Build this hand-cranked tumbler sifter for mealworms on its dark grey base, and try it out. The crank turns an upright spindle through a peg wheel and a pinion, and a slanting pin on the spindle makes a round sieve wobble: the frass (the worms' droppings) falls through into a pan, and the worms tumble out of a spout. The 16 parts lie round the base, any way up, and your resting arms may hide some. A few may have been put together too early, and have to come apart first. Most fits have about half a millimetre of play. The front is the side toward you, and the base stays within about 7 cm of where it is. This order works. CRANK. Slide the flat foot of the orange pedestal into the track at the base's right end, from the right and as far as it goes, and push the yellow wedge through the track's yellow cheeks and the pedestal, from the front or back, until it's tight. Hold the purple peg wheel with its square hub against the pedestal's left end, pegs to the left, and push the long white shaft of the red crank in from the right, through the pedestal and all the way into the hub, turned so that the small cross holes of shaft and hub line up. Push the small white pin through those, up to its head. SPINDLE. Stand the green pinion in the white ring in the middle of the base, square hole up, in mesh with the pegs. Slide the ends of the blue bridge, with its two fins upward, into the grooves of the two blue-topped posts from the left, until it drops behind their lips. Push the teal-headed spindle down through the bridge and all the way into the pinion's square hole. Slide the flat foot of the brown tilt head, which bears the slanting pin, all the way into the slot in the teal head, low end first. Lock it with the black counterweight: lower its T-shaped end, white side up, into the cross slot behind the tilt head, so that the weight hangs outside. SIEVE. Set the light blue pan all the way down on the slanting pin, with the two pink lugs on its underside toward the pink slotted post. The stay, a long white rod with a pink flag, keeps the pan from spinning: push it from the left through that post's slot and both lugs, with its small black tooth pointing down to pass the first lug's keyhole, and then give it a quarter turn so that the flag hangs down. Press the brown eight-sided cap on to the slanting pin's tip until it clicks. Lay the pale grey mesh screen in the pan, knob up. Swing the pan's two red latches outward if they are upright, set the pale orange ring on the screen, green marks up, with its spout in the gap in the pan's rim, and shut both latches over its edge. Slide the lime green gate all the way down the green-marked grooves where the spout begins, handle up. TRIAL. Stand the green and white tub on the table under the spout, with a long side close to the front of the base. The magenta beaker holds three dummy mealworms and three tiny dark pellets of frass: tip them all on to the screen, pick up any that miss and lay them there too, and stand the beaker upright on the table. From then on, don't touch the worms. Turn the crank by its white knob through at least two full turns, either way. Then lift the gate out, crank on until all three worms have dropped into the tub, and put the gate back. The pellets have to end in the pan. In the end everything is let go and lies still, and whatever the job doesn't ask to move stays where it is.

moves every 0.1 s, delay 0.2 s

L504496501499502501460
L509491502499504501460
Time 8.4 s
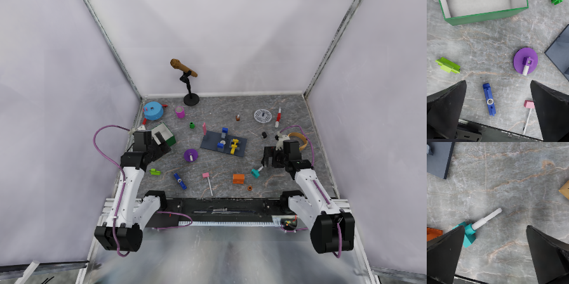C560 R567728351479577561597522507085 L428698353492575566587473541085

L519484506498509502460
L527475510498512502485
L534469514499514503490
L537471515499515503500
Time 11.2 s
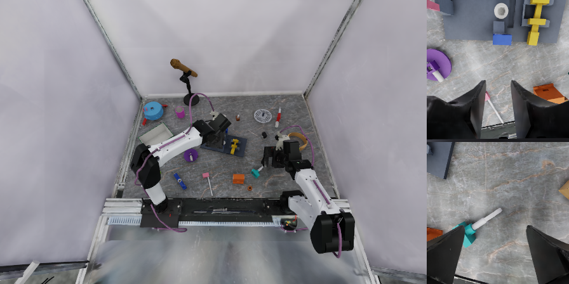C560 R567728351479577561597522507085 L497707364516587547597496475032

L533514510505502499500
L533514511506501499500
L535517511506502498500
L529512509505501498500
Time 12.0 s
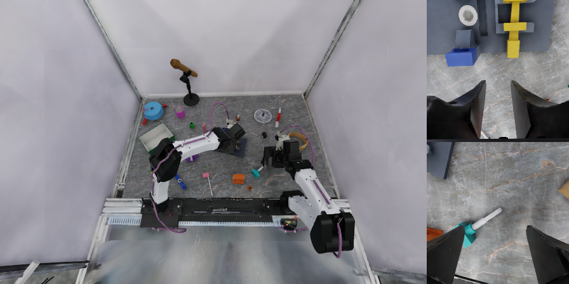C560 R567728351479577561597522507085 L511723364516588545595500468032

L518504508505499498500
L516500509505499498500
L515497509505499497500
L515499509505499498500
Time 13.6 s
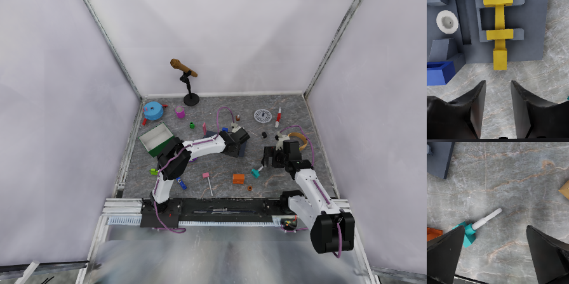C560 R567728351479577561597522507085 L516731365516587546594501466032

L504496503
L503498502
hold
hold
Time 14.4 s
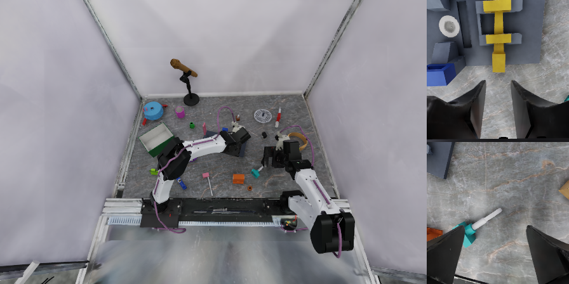C560 R567728351479577561597522507085 L517730366516586548594501467032

hold
L497508502498502500500
L494517504497503501500
L494516504497503501500
L495521504497504501500
L494523505497503501500
L494524506497503501500
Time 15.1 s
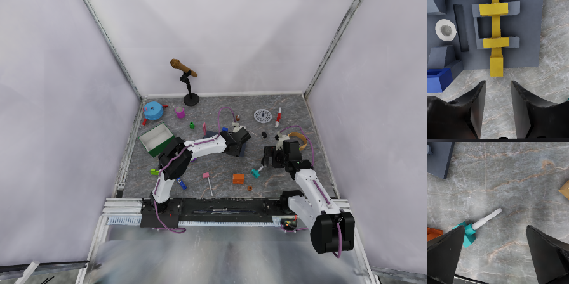C560 R567728351479577561597522507085 L518731367517586548594501466032

L493523504496502501500
L494520503496502501500
L495516503497502501500
L497513504498502500500
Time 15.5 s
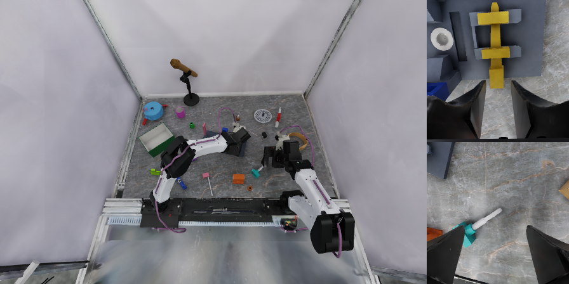C560 R567728351479577561597522507085 L518735369517586548594501465032

L497511504498502500500
L499507504499501499500
L499503503500500499500
L499502502
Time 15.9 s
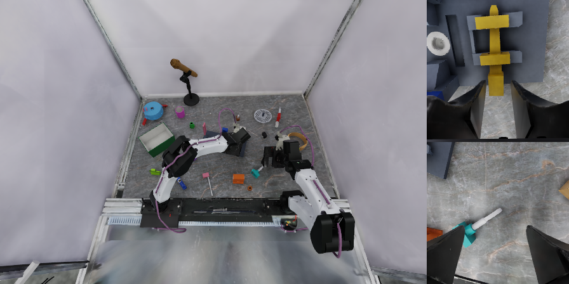C560 R567728351479577561597521507085 L519738370517586549594501465032

L498502502
L497502502
L497502502
L497502501
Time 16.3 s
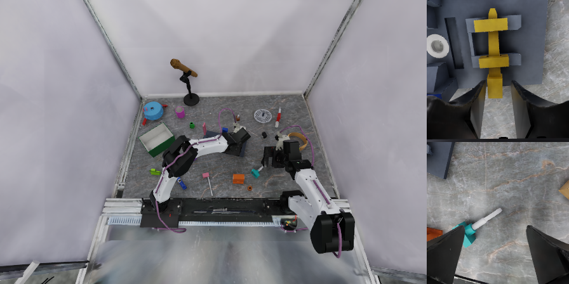C560 R567728351479577561597521507085 L519738371518585549594500465032

L497502501
L497502501
L497502501
L497502500
L497502500
L498502499
L499502498
L499502497
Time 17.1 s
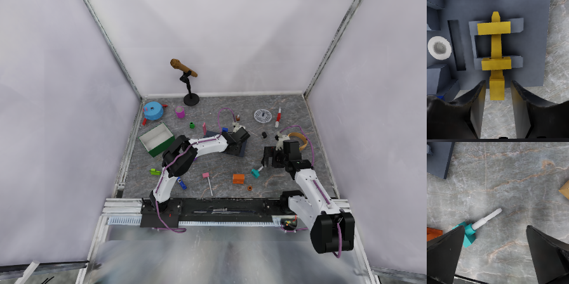C560 R567728351479577561597521507085 L519738372518585549594500466032

L499502497
L499502498
L499502498
L499502498
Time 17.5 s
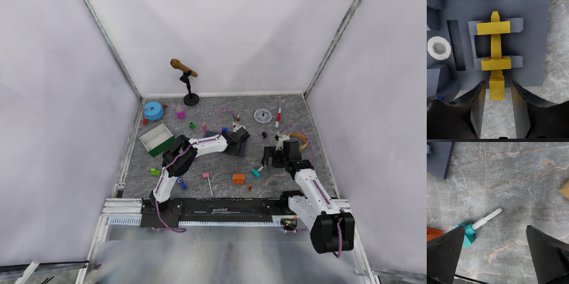C560 R567728351479577561597521507085 L519738371518585549594499465032

L499501499
hold
hold
hold
L500499500500500500468
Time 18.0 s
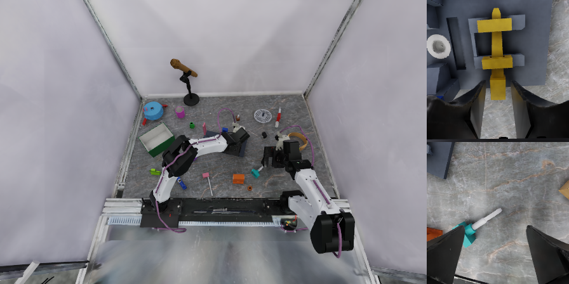C560 R567728351479577561597521507085 L519738371518586548594500465032

L500499500500500500468
L501499500500500500479
L500499500500500500483
L501499500500500500483
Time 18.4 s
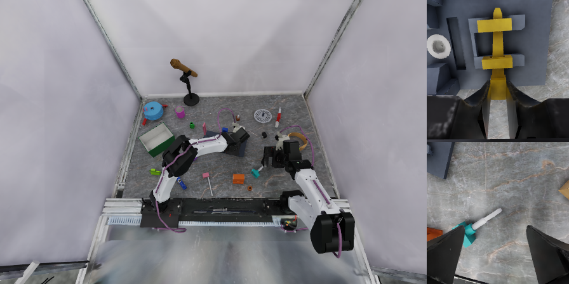C560 R567728351479577561597521507085 L519738371518586548594500465018

L500499500500500500483
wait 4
L500499497
L499499494
L498499492
L496498490501499500490
L495498489
L494498487
L493498484
L492498483
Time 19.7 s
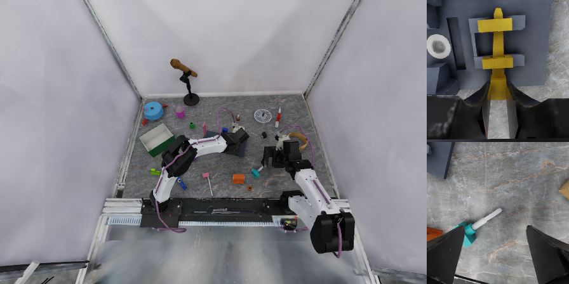C560 R567728351479577561597521507085 L519738371519585549594499466018

L491499480500499503490
L490499478499499503490
L489499476498499504490
L488499474497499504490
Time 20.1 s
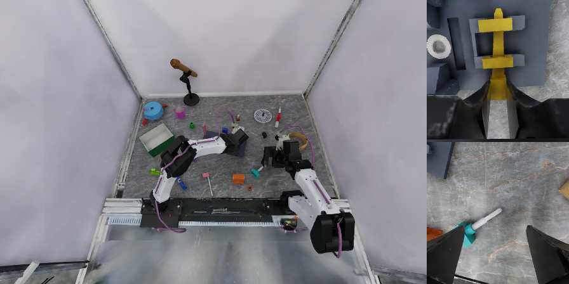C560 R567728351479577561597521507085 L519738371520583551594498466018

L488499472496500504490
L488499472496500504490
L487499472496500504490
L488499478497500503490
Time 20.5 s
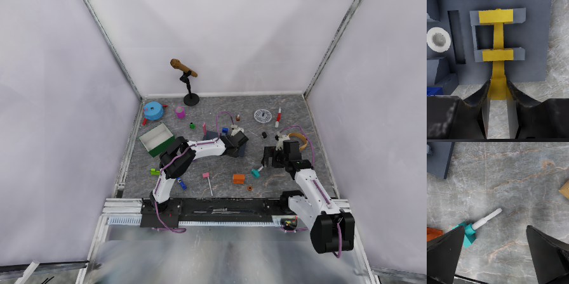C560 R567728351479577561597521507085 L518738368519583552594499466018

L488500480498499502490
L489500481498499502490
L490500481
L491500482
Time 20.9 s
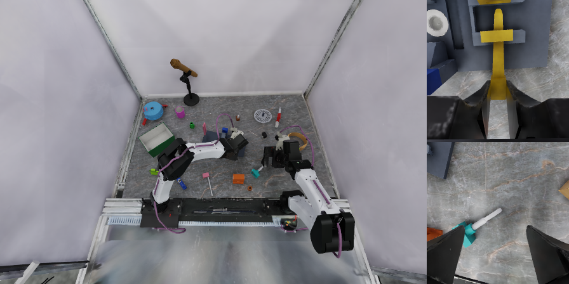C560 R567728351479577561597521507085 L516738364519584551594500466018

L490500482
L490500481
L490500482
L490500482
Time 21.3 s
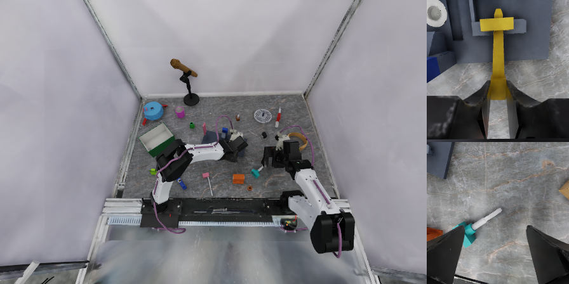C560 R567728351479577561597521507085 L516738362519584551594500466018

L490500482
L490500482
L490500482
L490500482
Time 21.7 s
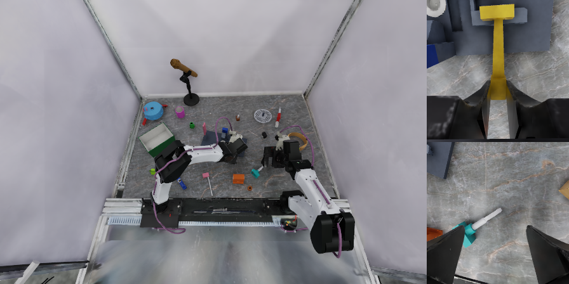C560 R567728351479577561597521507085 L515738359519584551594500466018

L490500482
L493500487498500501490
L497498493498501500490
L500495497
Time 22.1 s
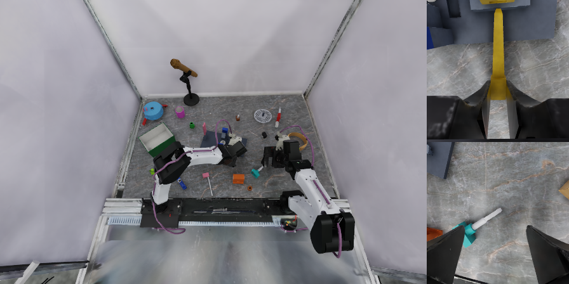C560 R567728351479577561597521507085 L513740355517585550594501465018

L501494498
L501493498
L500493499
L500493499
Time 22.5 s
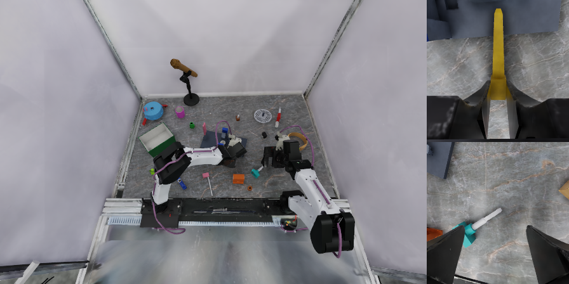C560 R567728351479577561597521507085 L513740354517586548594501465018

L500493499
L500494499
L500494499
L500496499
hold
L499502499
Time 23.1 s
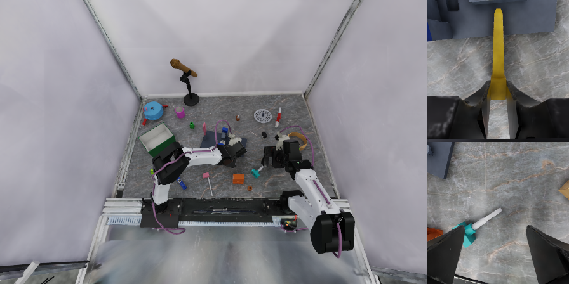C560 R567728351479577561597521507085 L513739354518585549594500465018

L498503499
L499503499
L499502499
hold
hold
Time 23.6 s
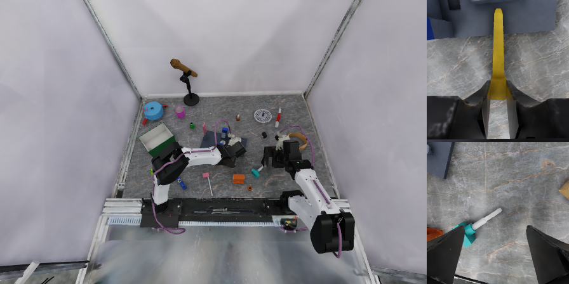C560 R567728351479577561597521507085 L512738354518585549594500465018

R496496499500497500467 L502493502
R492493499501493500467 L503486503
R488491497501488499477 L501478505500501499490
R484488496501484498500 L502469508
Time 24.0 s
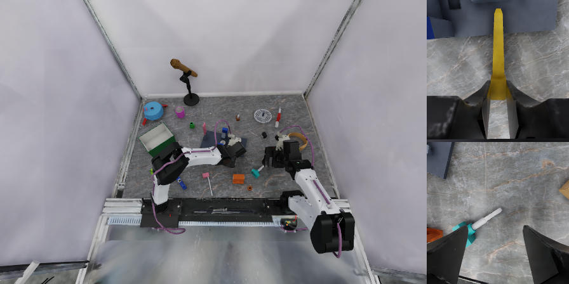C560 R567728351479577560597521507065 L512739354518586548594501465018

R480485495502480497500 L498456511501502497490
R477481495502477497500 L494448512501502496490
R482482498503482498500 L493457512501501497490
R483484497503482498500 L484462512
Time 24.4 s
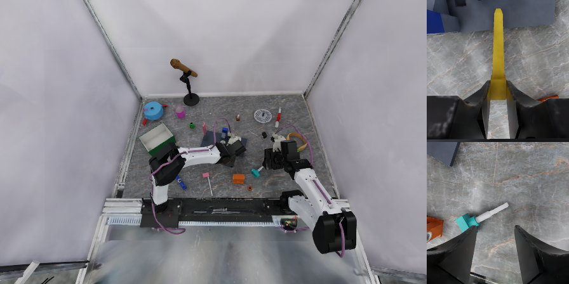C560 R563728349473579556596519520053 L511733353518587547593501463018

R484485496503481498500 L477466510500501500490
R482484495503481499500 L474469509
R481483496503480499500 L467471508499502501490
R481484496504480499500 L462476506499502502490
